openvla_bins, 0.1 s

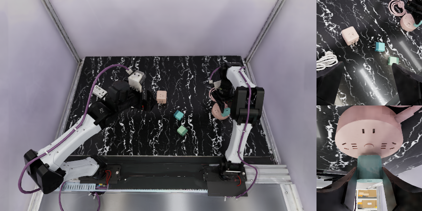R 367 20 1006, 9 68 73, 94 -29 17, 42. L -48 -36 815, 61 -38 70, 79 39 -47, 86. Camera 955, -2 -50 -87

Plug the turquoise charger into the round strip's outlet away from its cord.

128 128 133 129 127 129 77 128 128 128 128 128 128 255
